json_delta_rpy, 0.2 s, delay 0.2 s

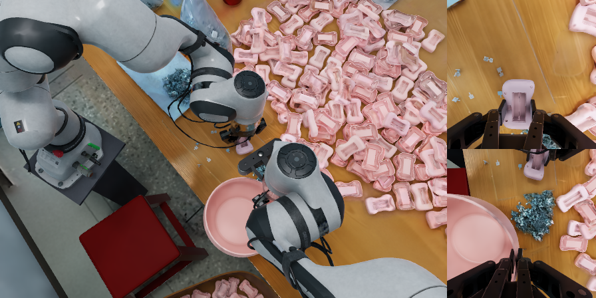R 150 -135 170, 1 0 -100, 91 -40 1, 8. L 274 29 66, -1 -1 -100, 78 -63 0, 42. Camera -61 -114 1125, 25 16 -96, 53 -85 0

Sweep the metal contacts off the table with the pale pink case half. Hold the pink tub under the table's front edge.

{"right": {"position": {"x": -20.5, "y": 16.3, "z": -1.6}, "rotation": {"roll": -0.1, "pitch": -0.1, "yaw": -4.8}, "grip": 0.01}, "left": {"position": {"x": -0.2, "y": 0.1, "z": 0.5}, "rotation": {"roll": 0.2, "pitch": -0.2, "yaw": 0.1}, "grip": 0.02}}
